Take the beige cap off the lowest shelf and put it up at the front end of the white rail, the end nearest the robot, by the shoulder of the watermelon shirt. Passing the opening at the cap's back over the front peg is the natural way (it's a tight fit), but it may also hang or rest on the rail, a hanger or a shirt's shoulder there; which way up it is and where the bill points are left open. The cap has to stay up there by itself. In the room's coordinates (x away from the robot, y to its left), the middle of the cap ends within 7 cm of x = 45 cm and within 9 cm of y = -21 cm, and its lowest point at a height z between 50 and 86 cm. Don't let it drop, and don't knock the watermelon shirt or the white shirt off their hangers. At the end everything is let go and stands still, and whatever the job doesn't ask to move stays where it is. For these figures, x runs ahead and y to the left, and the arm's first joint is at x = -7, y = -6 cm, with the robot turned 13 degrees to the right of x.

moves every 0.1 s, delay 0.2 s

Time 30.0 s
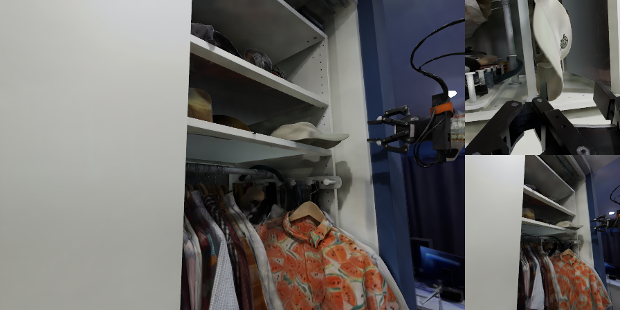C491 R608453428420490559512401501053e645542304

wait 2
R493500506499502500500
R486499513499504500500
R476498521499506500500
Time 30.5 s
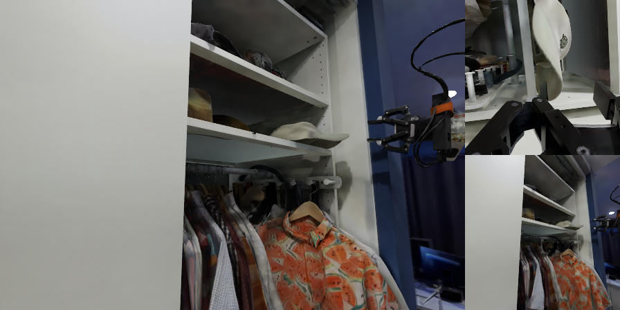C491 R608452428420490559513401501053e645542304

R468498528499508499500
R465498532499507498500
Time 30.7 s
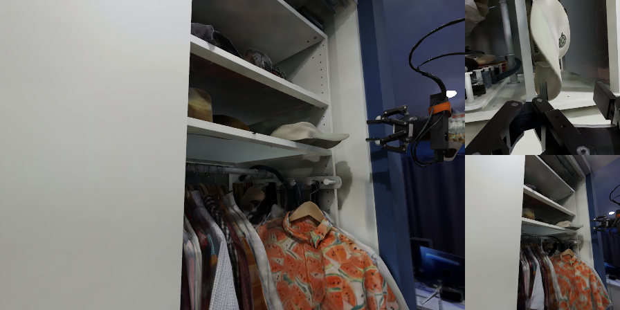C491 R606452430421489560514401501053e644541305

R465497534499506498500
R471497531499504498500
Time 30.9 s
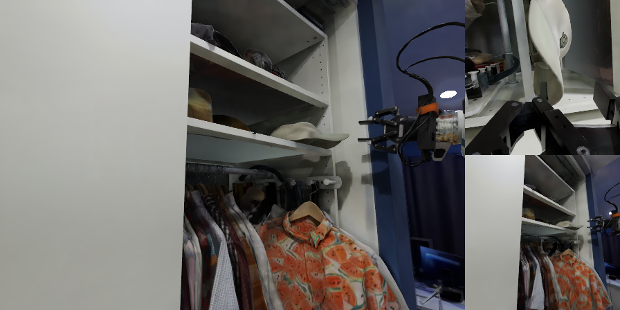C491 R601451433423489562515401501053e643541306

R476497528499503498500
R483497521500503498500
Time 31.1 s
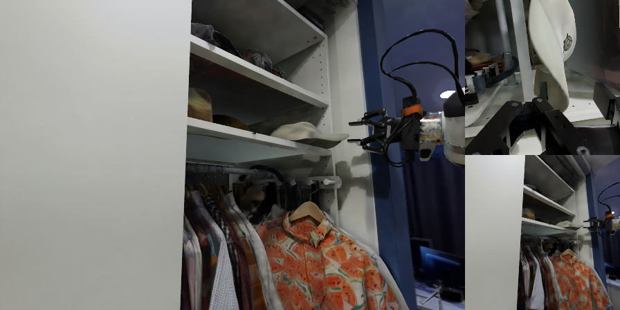C491 R595451438424489564514401501053e640541311

R488497516500503498500
R493498509500502498492
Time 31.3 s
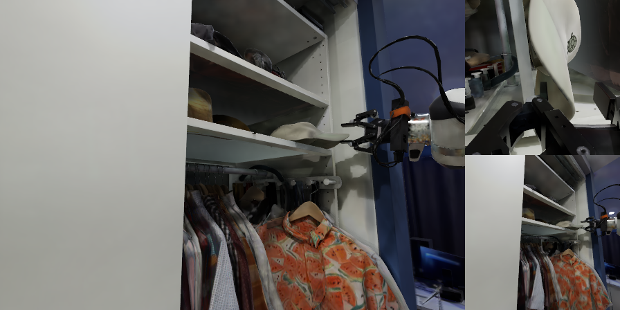C491 R592451442424490564514401501053e638540314

R496498505500502498492
R499499503500502498493
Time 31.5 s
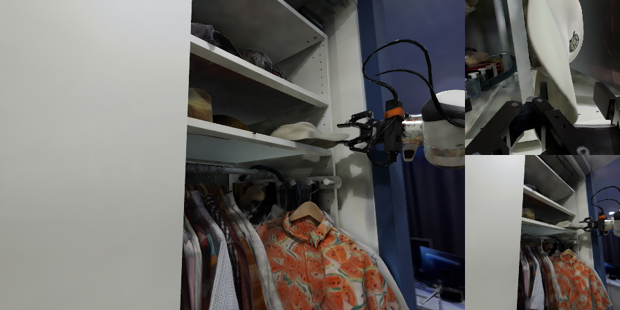C491 R590451443424490564514401501051e638540316

R499500502
R500502502
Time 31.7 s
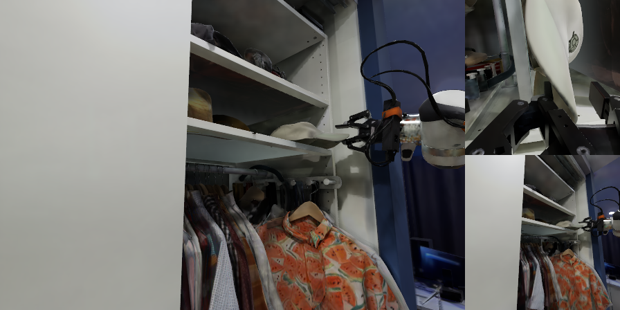C491 R590450444424489564514401501044e637540317

R500503503
R499502502
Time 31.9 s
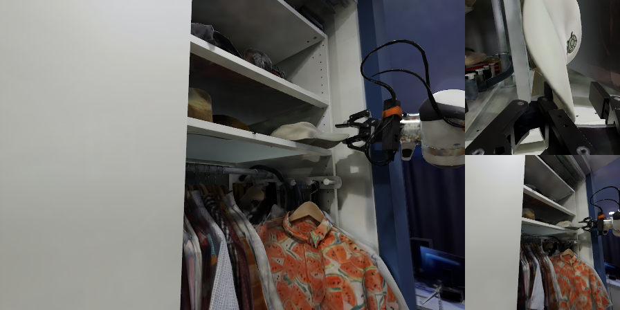C491 R590450444424490565514401501044e637540317

R499501502
hold
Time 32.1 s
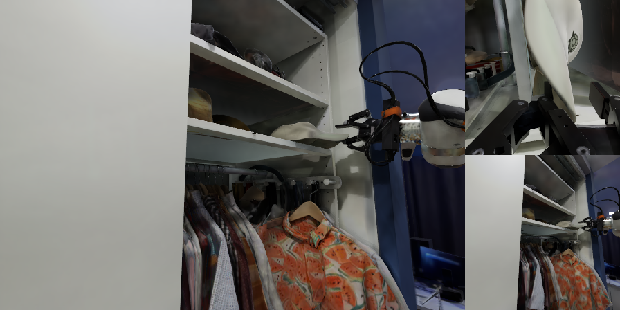C491 R590450444425490565513401501044e637540317

hold
R502501501500500500460
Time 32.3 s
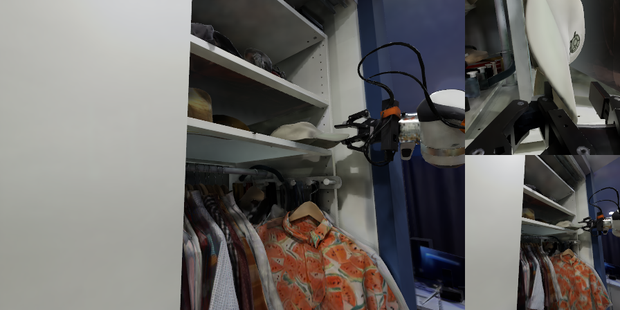C491 R589450444425491565513401501044e637540317

R501501500500500500460
R500500499500500500460
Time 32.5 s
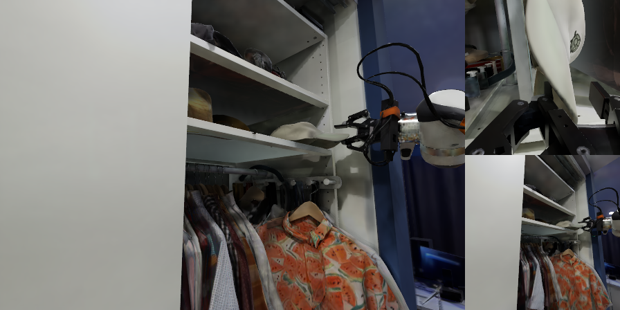C491 R590450444425491566513401501042e637540317

R500500499500500500468
R500500499500500500476
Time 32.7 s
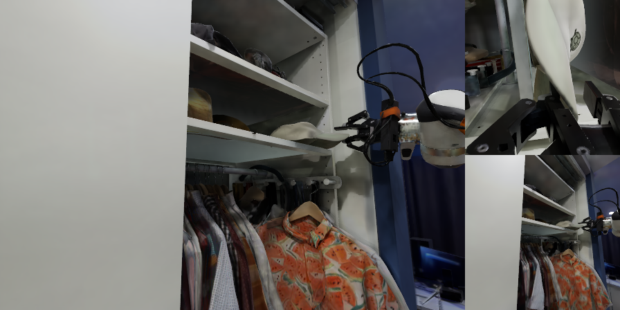C491 R590450444425491566513401501028e637540317

R500500499500500500485
R500500499500500500493
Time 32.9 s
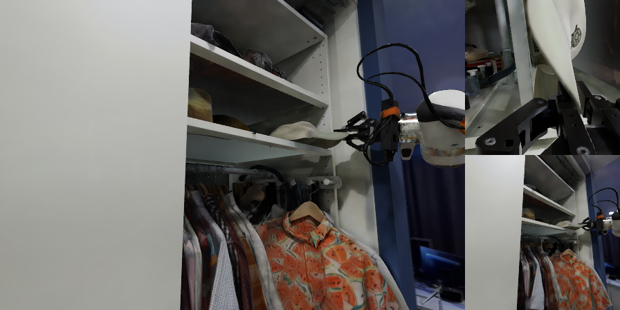C491 R590450444425491566513401501007e637540317

R500500499500500500495
hold
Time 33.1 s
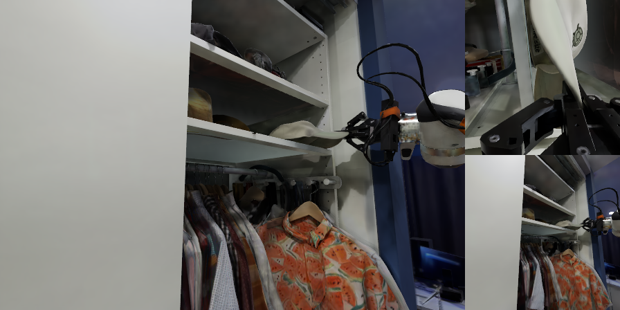C491 R590450444425491566512401501005e637540317

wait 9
R505493491
R509486483
R516486462500494500496
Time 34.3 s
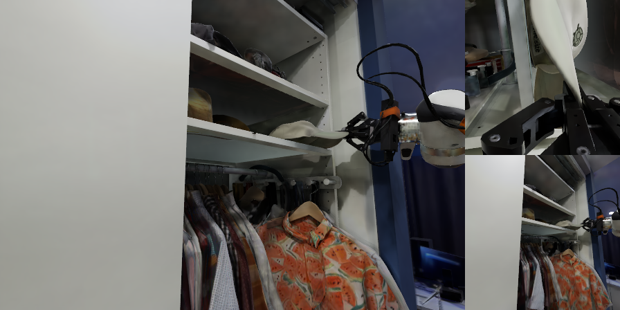C491 R590450444425491566512401501004e637540317

R522490443500489500496
R526499430501484500496
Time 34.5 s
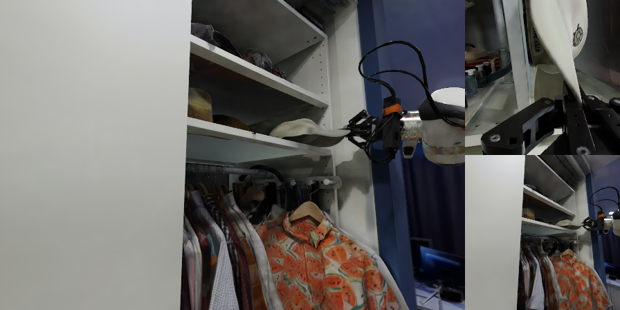C491 R591447441425490566513401500004e638540315

R529506422502482501496
R521523428509484502496
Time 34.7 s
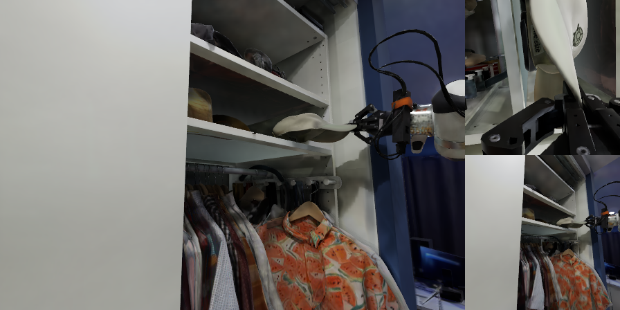C491 R595445432422490562513401501004e640541311

R513537436517487504496
R500550453522491506496
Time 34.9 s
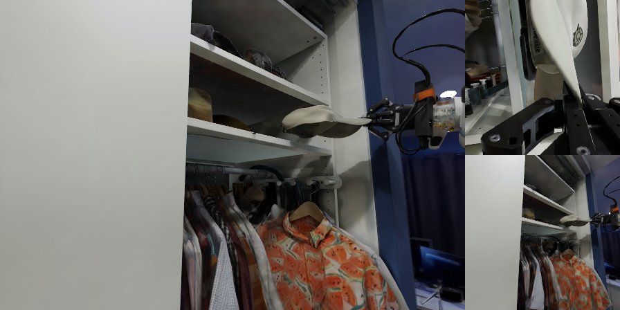C491 R600445422419489557513401500004e643541304

R494558467525495508496
R488562479526500510496
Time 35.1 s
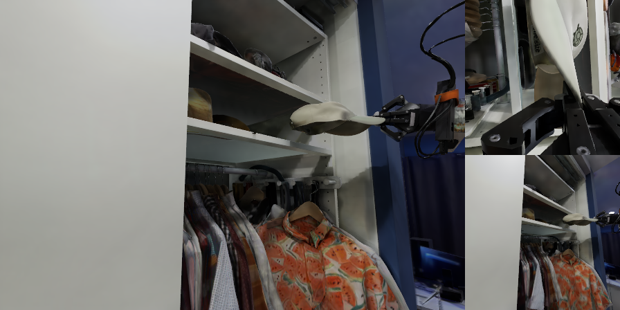C491 R601448414416482551515402490004e647544295

R486562485526502510496
R486561488526504510496
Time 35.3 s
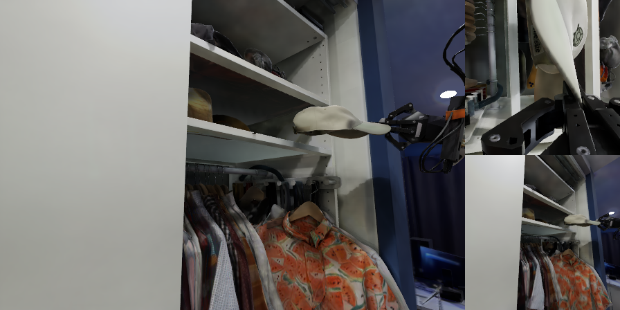C491 R600455411417471547520405478004e651547287

R488557490526505510496
R491553491526507510496
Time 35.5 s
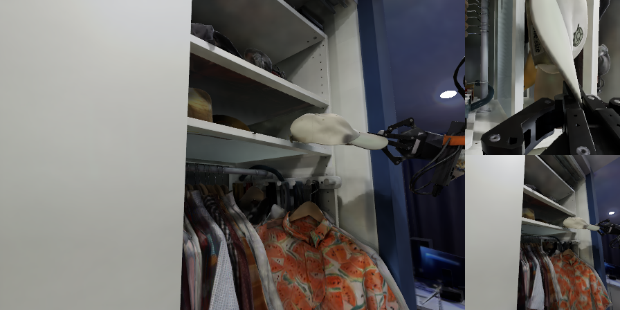C491 R597463411419462544524409465004e656550282

R493550492526508510496
R498546493526510510496
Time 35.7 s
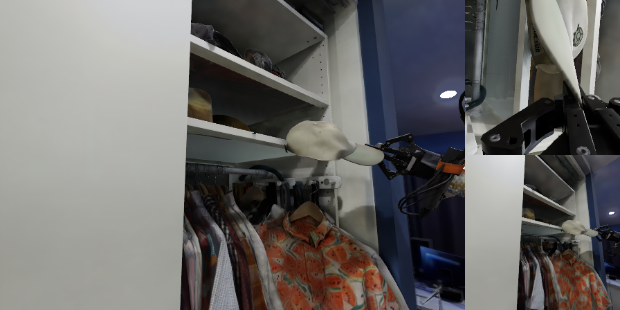C491 R594471410422453541527416453004e659552279

R500542493526510510496
R503536492526512509496
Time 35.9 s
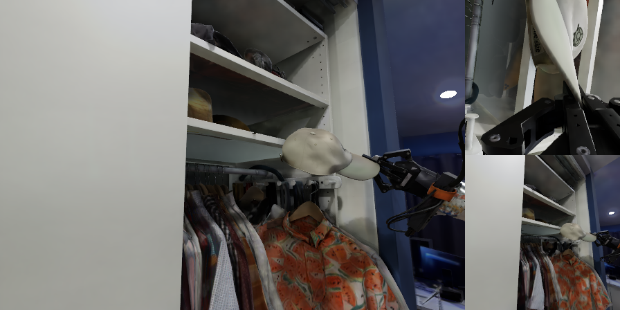C491 R592479410426445540527422443004e662554278

R506532493526513509496
R508527493525516509496
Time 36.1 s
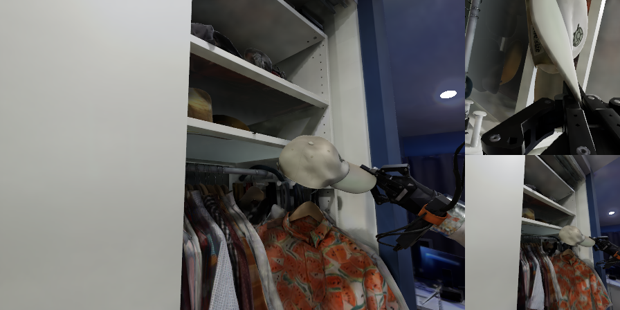C491 R590485410430439537526431433004e663555277

R511524493524518508496
R514520494523520508496
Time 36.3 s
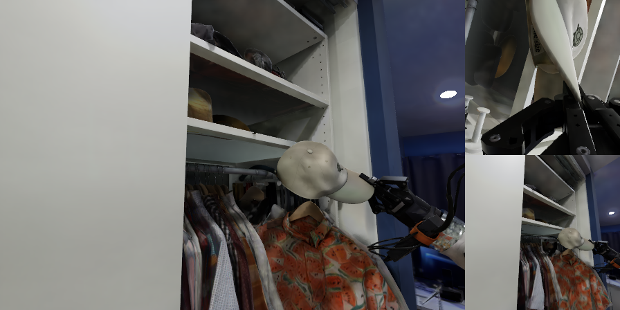C491 R589490410434433534522439424004e664555277

R518517495521522508496
R521514496520524507496
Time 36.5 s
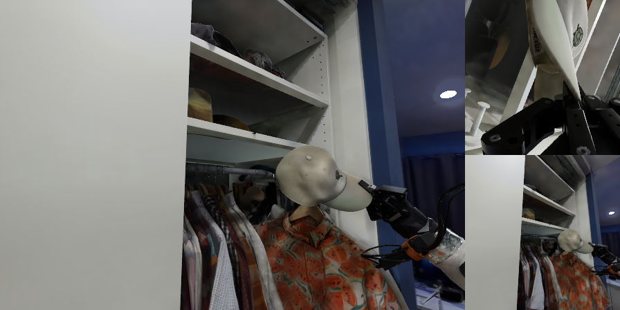C491 R589494410438428532517448416004e664555277

R522512497518526507496
R521509497517527506496
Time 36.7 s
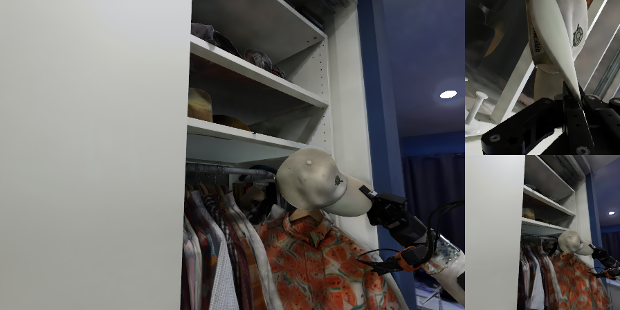C491 R590497410443424532509456411004e663555276

R520507496516527506496
R520506496516527506496
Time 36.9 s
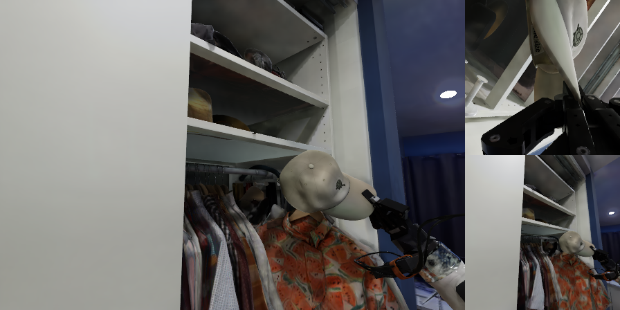C491 R592500410448421533498463407004e662555275

R521506497515528506496
R520506498514526505496e500499502
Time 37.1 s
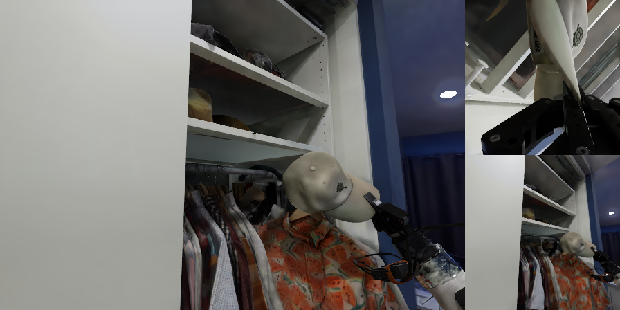C491 R594501410453418533488469406004e661555274

R519506499513525505496e504499505
R518504499511521505496
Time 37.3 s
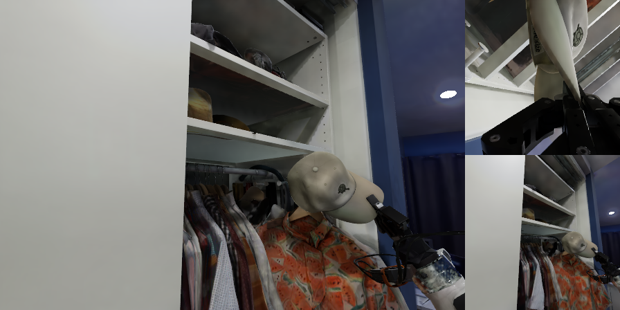C491 R595502410457416533479473406004e660555274

R517502500510518505496
R515500500508514505496
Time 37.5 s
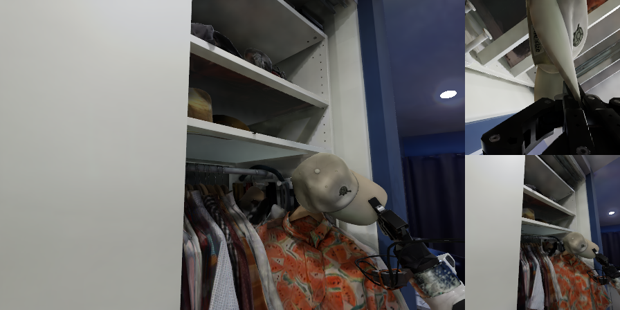C491 R597504409462413533467479408004e659555274

R514499500507512505496e517501512
R512498500505509504496e517501511
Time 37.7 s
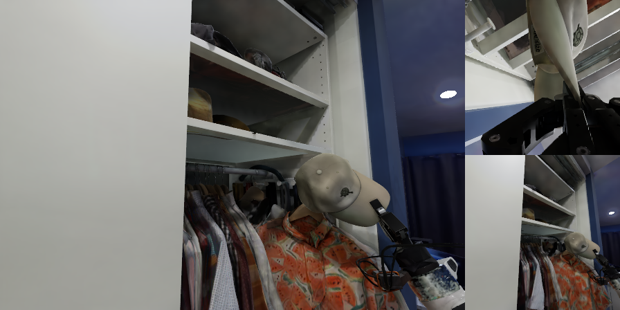C491 R597505409465412532462482409004e659555275

R512497500504506504496
R512496500503504504496
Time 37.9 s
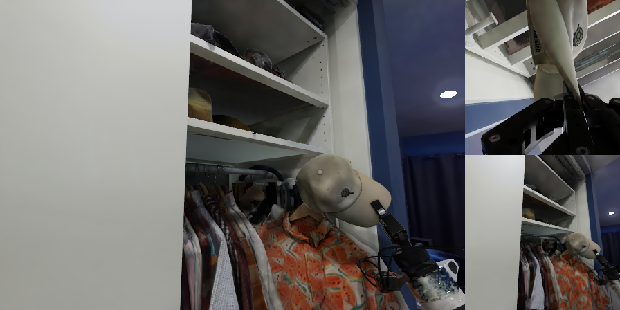C491 R598505410466412532458484411004e660555276

R512496499503504504496
R511495499503504504496
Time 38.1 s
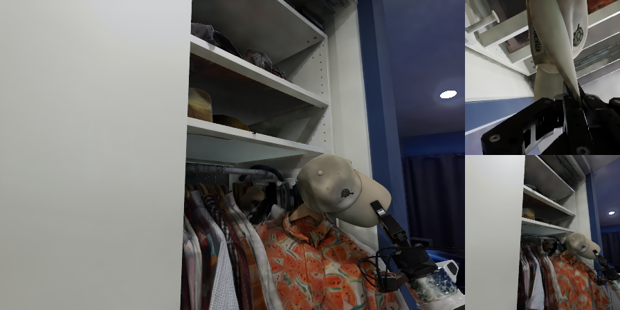C491 R598505410466412532458483411004e662555276

R509496499502503503496
R506498499501502503496
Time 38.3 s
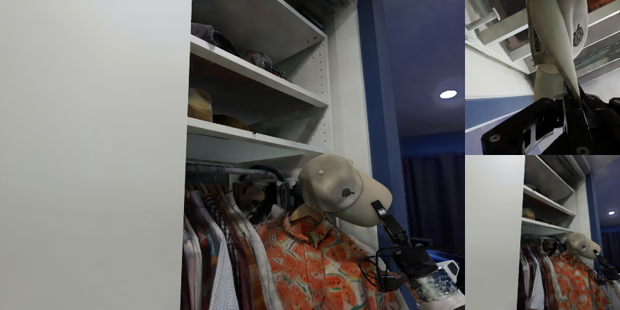C491 R599505410468411531457484411004e662555277

R503499499
R502499499
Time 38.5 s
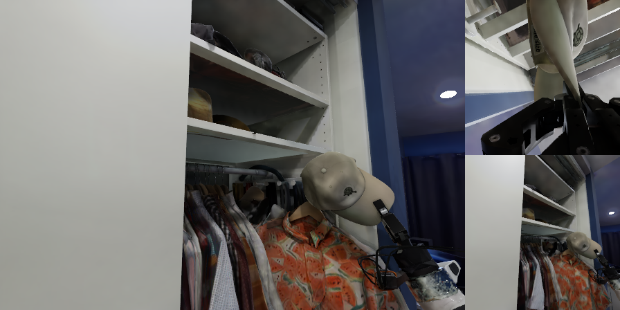C491 R600505410469410531456484412004e663555277

hold
hold
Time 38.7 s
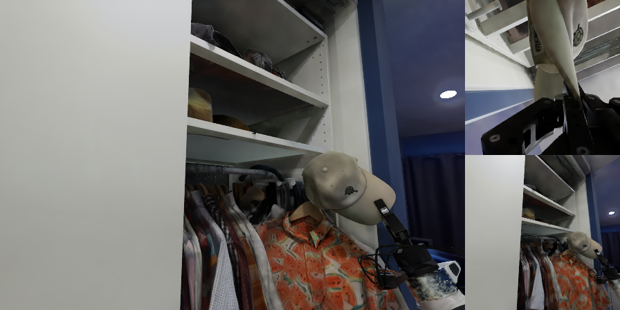C491 R600504410470410531455484412004e663555278

hold
R508500505499502501496
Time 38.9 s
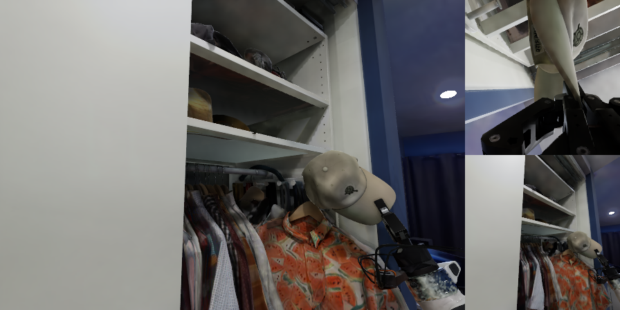C491 R600504410471410531455484412004e664555278

R515499510498504502496
R521498516497506503496
R523497518496506503496e511502506
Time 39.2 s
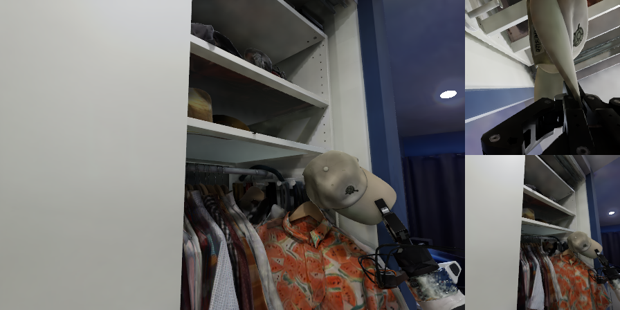C491 R601504410472409532455483412004e664555278

R517497515497505501496e515503508
R514499513497504501496
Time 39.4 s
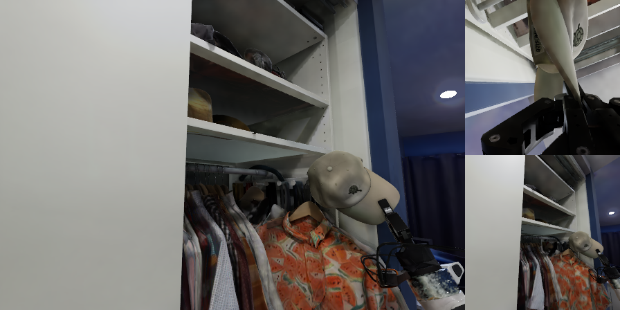C491 R606504412476409534452481414004e664555278

R511501510497503500496
R510503508497503499496
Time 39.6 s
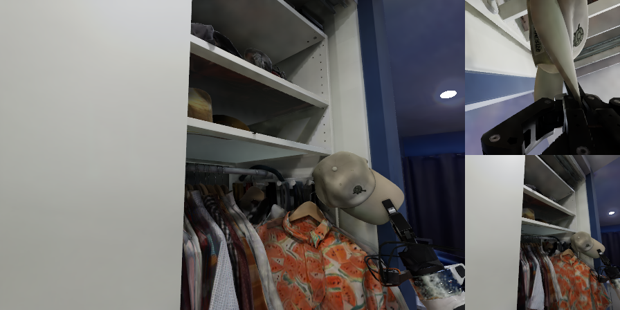C491 R609505414478409535450479416004e666556279

R507505505497502498496e517509501
R504506502497501498496e519511501
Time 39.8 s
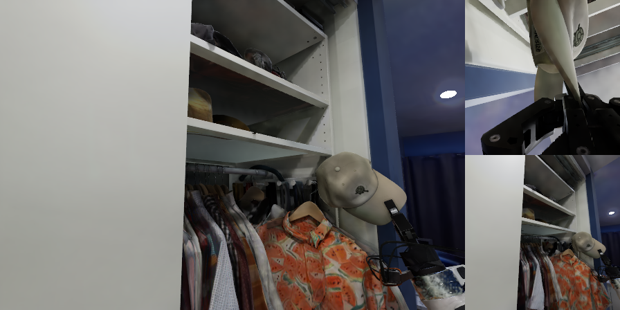C491 R610505414479409536450479416004e667556279

R501508498498500498496
R500507497
